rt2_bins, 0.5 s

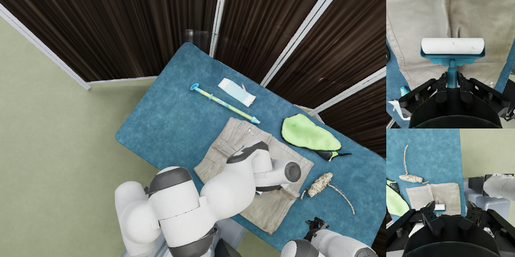R 327 -249 300, -1 1 -100, -100 3 1, 85. L 456 -23 85, -1 15 -99, -100 -4 1, 26. Camera 224 173 1219, 17 13 -98, 63 -78 0

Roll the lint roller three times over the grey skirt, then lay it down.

0 128 128 128 128 128 128 0 127 152 119 127 128 127 254
